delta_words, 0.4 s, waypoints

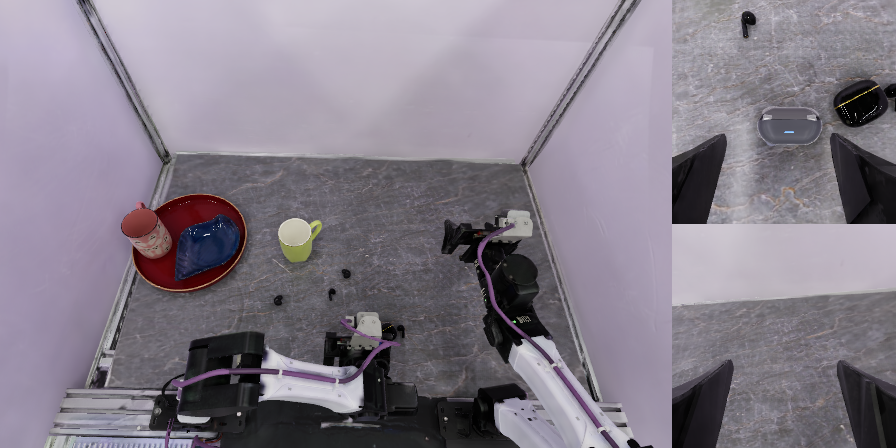R 290 688 441, -4 2 100, 99 13 3, 84. L 48 863 237, -4 52 86, 100 6 1, 82. Camera 939, 1 84 54, 100 -1 0

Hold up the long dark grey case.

R right 0 L down 16 away 8 tipaway 1 ccw 1 tipright 2 open 2
